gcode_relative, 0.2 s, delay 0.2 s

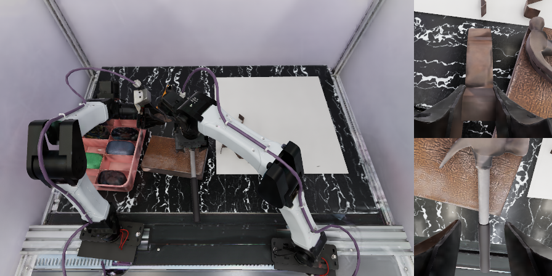R 261 71 153, 31 10 -95, 19 -98 -4, 47. L 384 201 127, 28 -91 -31, -96 -29 -3, 29. Camera -107 -28 852, 50 7 -86, 11 -99 -1

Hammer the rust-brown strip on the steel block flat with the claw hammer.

T1 G91 G1 X-0.3 Y0.2 Z0.0 A0.1 B-0.4 C0.0 S47.8
T2 G91 G1 X0.1 Y0.1 Z0.6 A0.0 B0.0 C0.0 S0.0
